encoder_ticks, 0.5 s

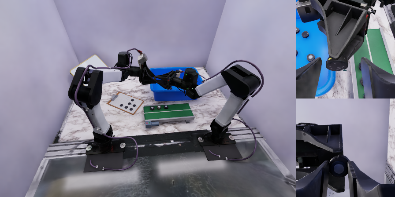R joints 31 87 33 57 -25 95, 298 -2 227, 56 83 4, -4 7 -100, 27. L joints -23 86 57 15 70 12, 289 23 240, -5 -99 -9, -100 4 2, 55. Camera -386 112 710, 73 -6 -68, -8 -100 0
2403,3041,2423,2702,1765,3126,27,1789,3030,2698,2220,2844,2189,55

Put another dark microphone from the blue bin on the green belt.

2369,3008,2421,2645,1710,3057,15,1884,3022,2797,1835,2885,2503,56
